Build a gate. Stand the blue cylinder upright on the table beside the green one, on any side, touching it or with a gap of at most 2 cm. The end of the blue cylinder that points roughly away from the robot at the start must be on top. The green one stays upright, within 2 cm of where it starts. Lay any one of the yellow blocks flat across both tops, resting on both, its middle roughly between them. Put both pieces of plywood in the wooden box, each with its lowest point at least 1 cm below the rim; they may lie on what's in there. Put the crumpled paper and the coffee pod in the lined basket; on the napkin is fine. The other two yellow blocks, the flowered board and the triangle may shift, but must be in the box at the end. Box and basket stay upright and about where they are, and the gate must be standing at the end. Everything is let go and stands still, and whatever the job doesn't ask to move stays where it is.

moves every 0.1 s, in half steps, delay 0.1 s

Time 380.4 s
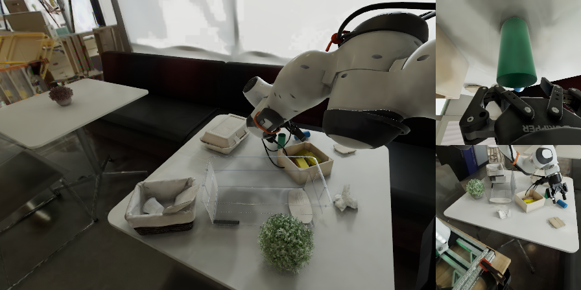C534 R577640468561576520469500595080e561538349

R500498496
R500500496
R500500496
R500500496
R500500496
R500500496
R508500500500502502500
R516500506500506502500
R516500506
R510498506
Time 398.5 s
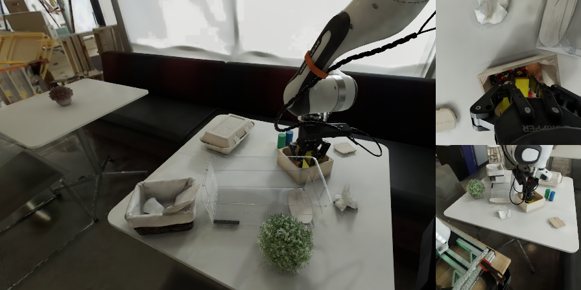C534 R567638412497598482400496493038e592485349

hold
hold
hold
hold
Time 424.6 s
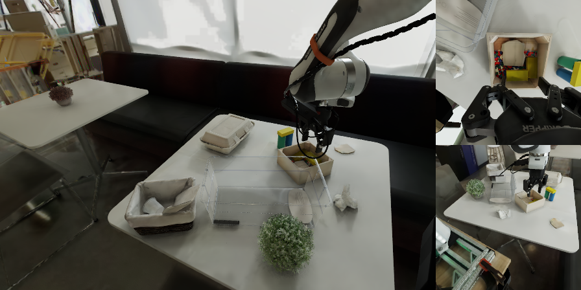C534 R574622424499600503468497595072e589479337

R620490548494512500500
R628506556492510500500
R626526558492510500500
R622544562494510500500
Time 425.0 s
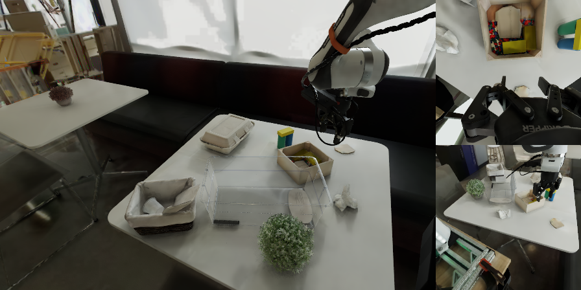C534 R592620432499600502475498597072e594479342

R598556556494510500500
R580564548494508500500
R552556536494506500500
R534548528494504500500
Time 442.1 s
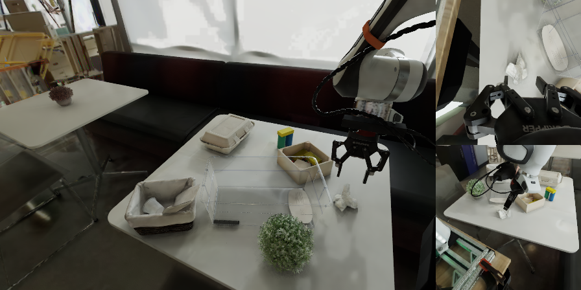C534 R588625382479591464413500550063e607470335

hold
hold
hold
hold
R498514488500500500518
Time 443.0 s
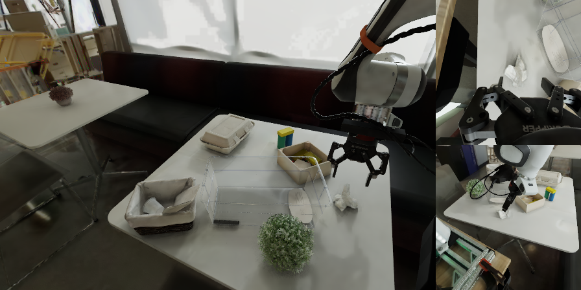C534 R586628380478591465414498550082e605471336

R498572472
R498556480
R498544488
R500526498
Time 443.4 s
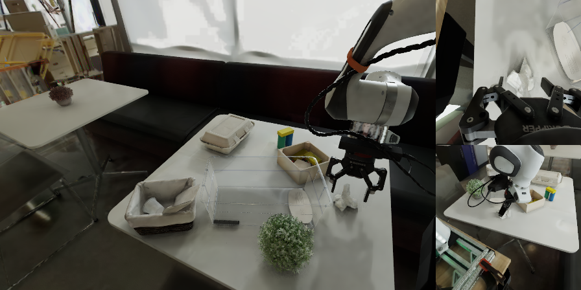C534 R585638375479591464413500550081e600475341

R500514506
R500508508
R500504508
R500504506
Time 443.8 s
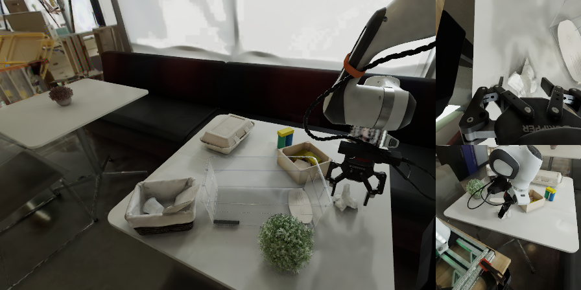C534 R585639374480591464413500550081e599476342

R498504506
R498504504
R500504502
R500504502
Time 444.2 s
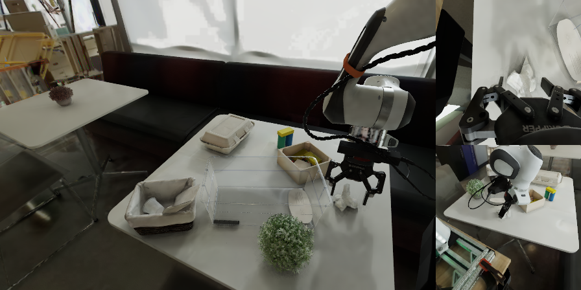C534 R585640375480591465413500550081e599477342

hold
hold
hold
hold
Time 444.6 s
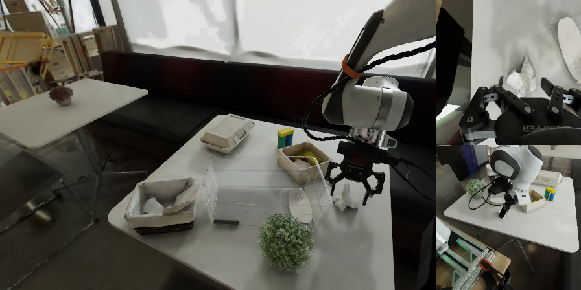C534 R585640375480591464413500550081e598477343

hold
R500498498500500500460
R500498498500500500460
R500498498500500500460
R500498498500500500460
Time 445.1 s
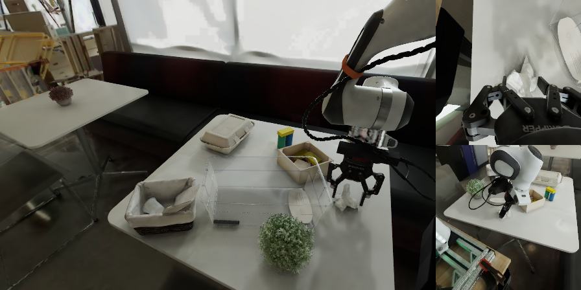C534 R585640375480591464413500550064e598477343

R500498498500500500460
R500498498500500500460
R500498498500500500460
R500498498500500500460
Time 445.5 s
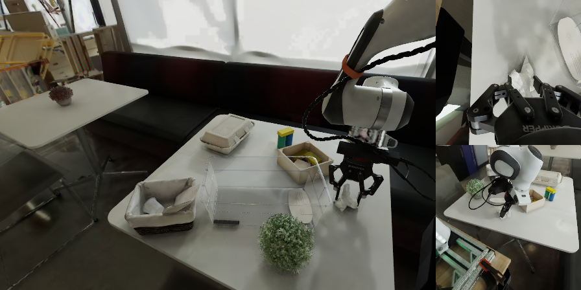C534 R585640375480591464413500550050e598477343

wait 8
R506486498
R512472498
R514454504
R518438512
R512410502500500498490
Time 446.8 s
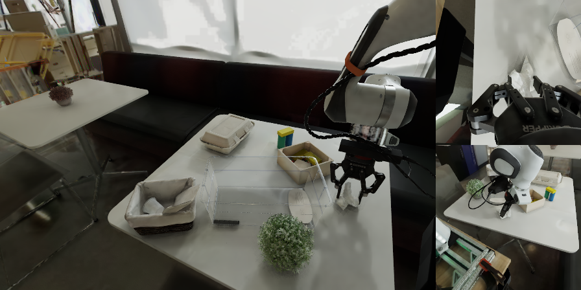C534 R586638376480592465413500549050e600475341

R504388490502500498490
R476362478504500496490
R450344468508502496490
R420348464508502496490
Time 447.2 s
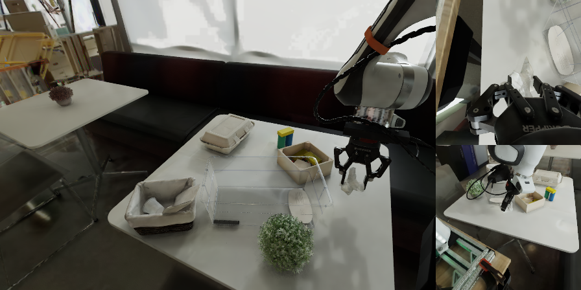C534 R587624378483593468412501548050e609468331

R404360464510502498490
R386384466508502496490
R374404470508500494490
R360426478508500490490
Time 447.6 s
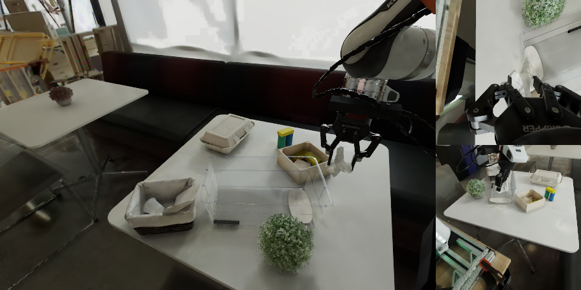C534 R571604375483595474412497548050e623461316

R350442487508500488490
R342458497506500486490
R338472505506500486490
R336490511506500484490
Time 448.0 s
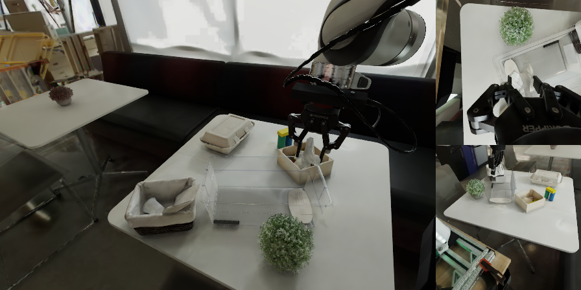C534 R547593371484597480412495547050e621460312

R334504517506500484490
R330516519506500484490
R326522521506500484490
R324530523506500484490
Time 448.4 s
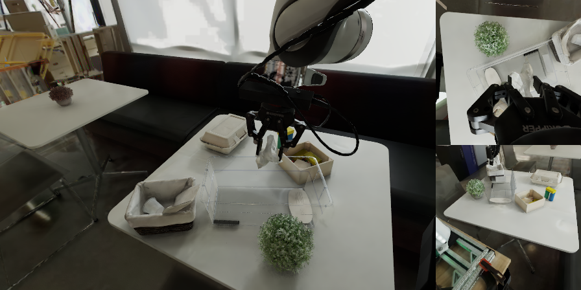C534 R522590370486598485412495546050e609463316

R322534523506500484490
R322542523508500484490
R320548525508500484490
R320556525510500484490
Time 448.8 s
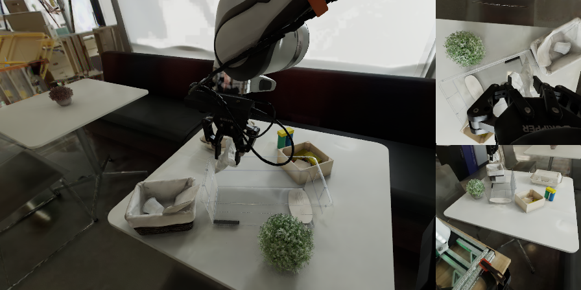C534 R496592371489599488411496546050e591471321

R320562525510500484490
R326570523512500484490
R330576523512500484490
R352576523512500484490
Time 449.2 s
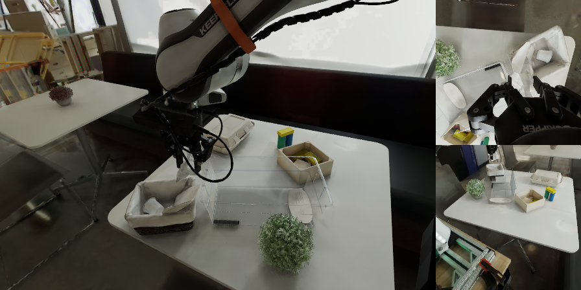C534 R472598371493599493411497545050e574484324

R370576520512500486490
R402566520512502488490
R426554520510502490490
R454536518508502490490
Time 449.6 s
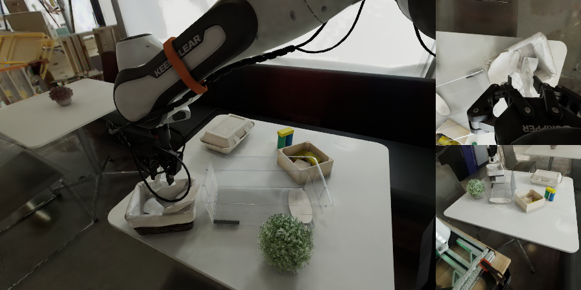C534 R455607372496600496410498544050e561501326

R474520516508502492490
R486512514506502492490
R496508510506502492490
R498508508506500492490
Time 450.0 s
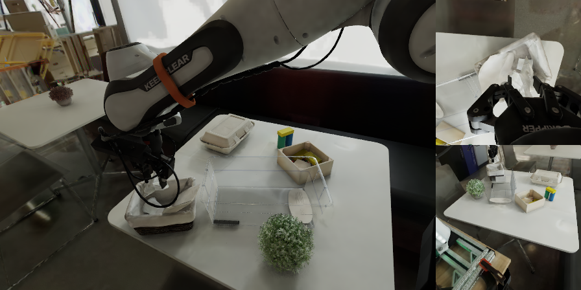C534 R450610373496600497410498544050e557508327

R500510506506500492490
R498510506504500494490
R496506504
R496502502
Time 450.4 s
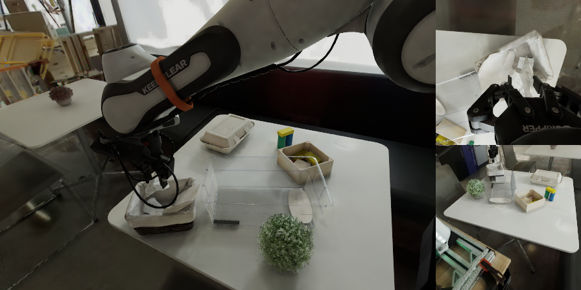C534 R450611374500600499410500544050e556510327

hold
hold
hold
hold
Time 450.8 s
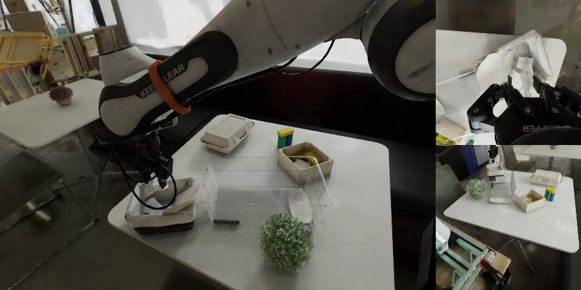C534 R450611374500600500410500544050e555512327

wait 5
R506516498500502500490
R506532498500504500490
R506556498
R504574498500506502490
R496578500502506504490
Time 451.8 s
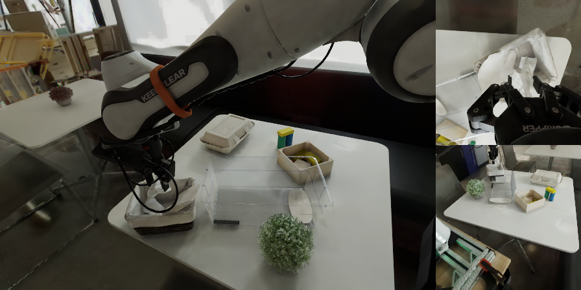C534 R452615374502600499411502545050e555513327

R492576500502504506490
R488560500502502506490
R488546500500502506490
R486526500500502506490
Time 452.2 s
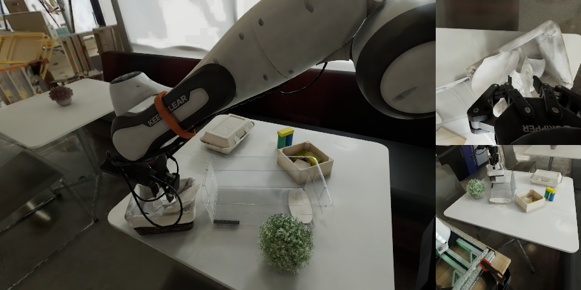C534 R453625374503600499412503547050e554517327

R484514500500502508490
R482508500500502508490
R484506500500502506490
R484506500500502506490
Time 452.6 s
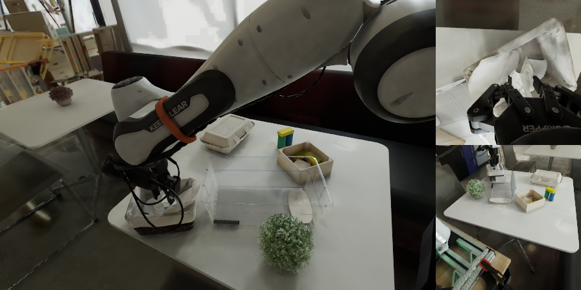C534 R453627374503600500412502547050e553518327

R484506500500502506490
R486506500500500506490
R488506498
R492504498
R496504498
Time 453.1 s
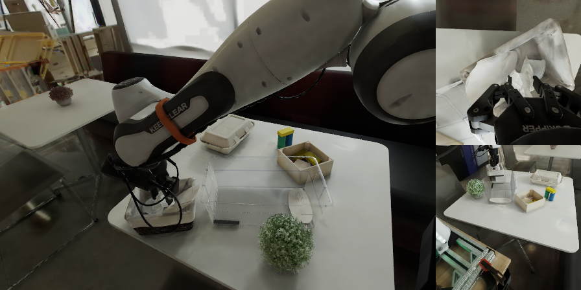C534 R451627374501600500412500547049e553518327

R498504498
R498504498
hold
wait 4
R502502498498500500521
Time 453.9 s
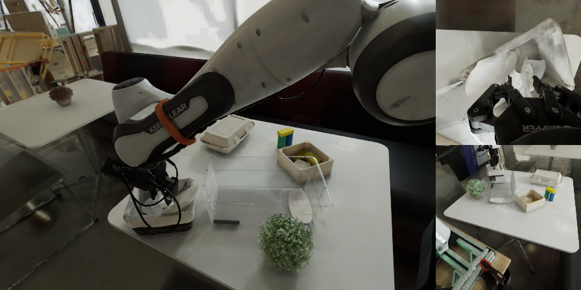C534 R451627374500600500412500547049e553519327

R502502498498500500521
R502502500498500500521
R502500502500500500515
R500494504500500500506
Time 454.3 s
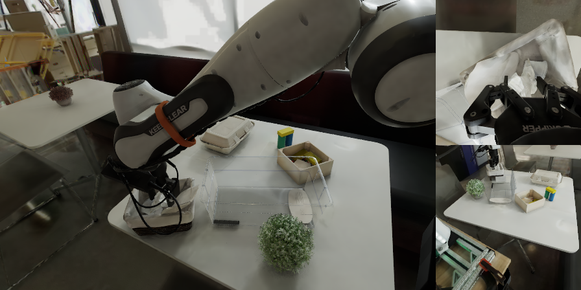C534 R451629373500600499412500547067e553519327

R500488504
R500488504
R502490504
R504494502
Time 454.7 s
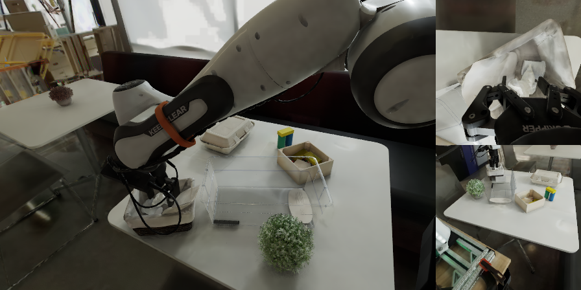C534 R450628374499600500412500547070e553519327

R506496500
R506496498
R506496496
R506496496
R506496496
R504496498
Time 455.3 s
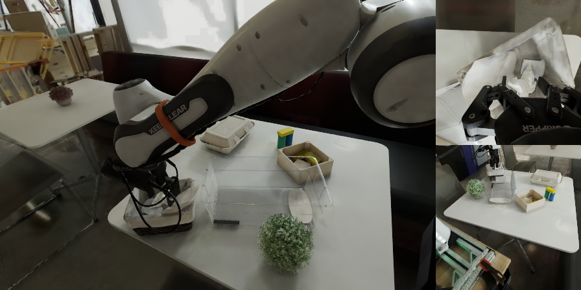C534 R450628374499600499412500547070e553519328

R504496498
R502496500
R502498500
hold
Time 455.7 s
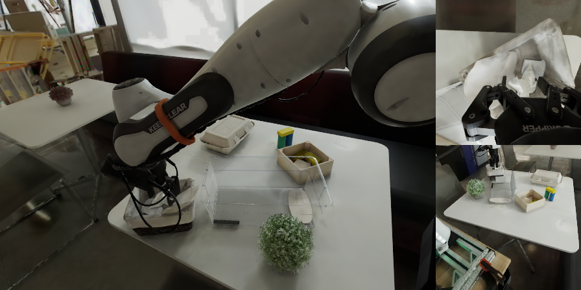C534 R451627374500600499412500547070e553519327

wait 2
R508482498
R512464496
R512430496
R512402496
R510394496
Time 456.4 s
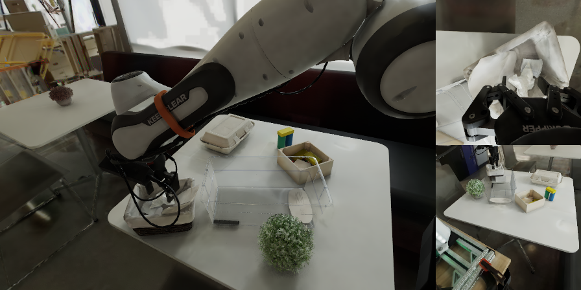C534 R451622374499600499412500547070e554516327

R506398500
R506424502
R504448504
R504478504
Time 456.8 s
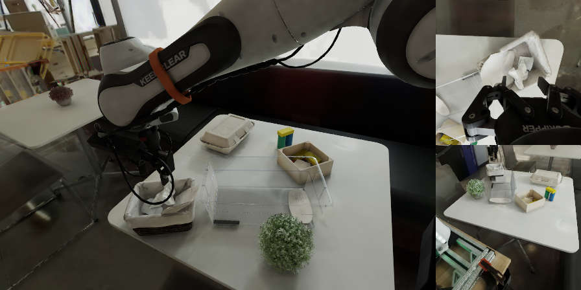C534 R450606373499600498412500547070e557509327

R504496506
R502504506
R502506506
R502506506
R502506506
R500506506
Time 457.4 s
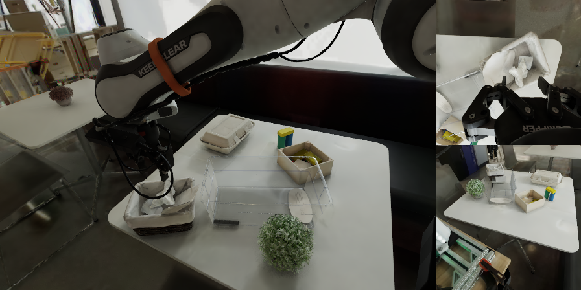C534 R451604373499600498412501547070e557507326

R500506504
R498504504
R498504502
R496504502
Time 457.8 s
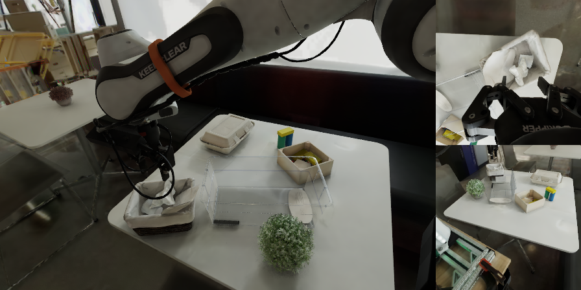C534 R451604374500600499412501547070e557507326

R496502502
R496502502
R496500502
R496500502
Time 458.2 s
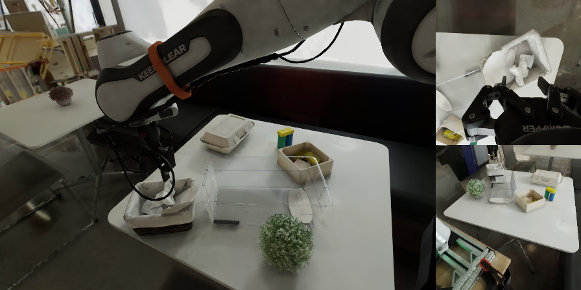C534 R451605374501600499412501547070e557507326

R496500500
R496500500
R496500500
R496500502
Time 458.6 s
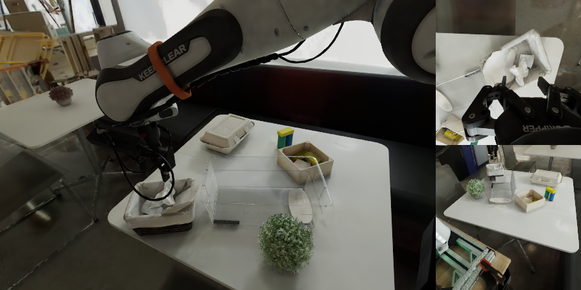C534 R451605374501600499412501547070e557507326

R496500502
R496500502
R496500502
hold
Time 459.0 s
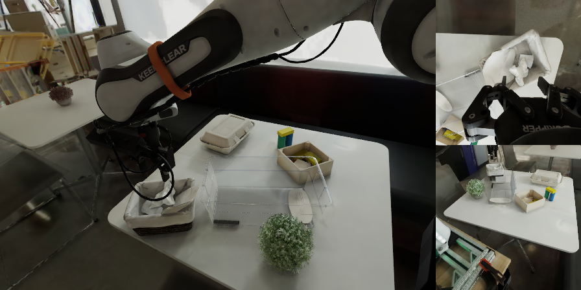C534 R451605374500600499412501547070e557507326

hold
hold
hold
hold
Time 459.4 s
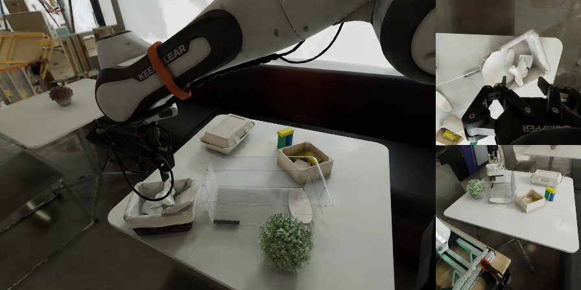C534 R451605374500600499412500547070e557508326

hold
hold
hold
hold
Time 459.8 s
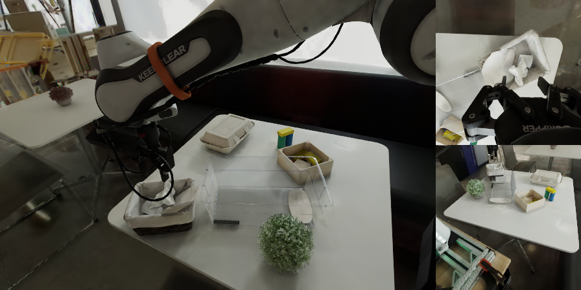C534 R451605374500600499412500547070e557508326

done
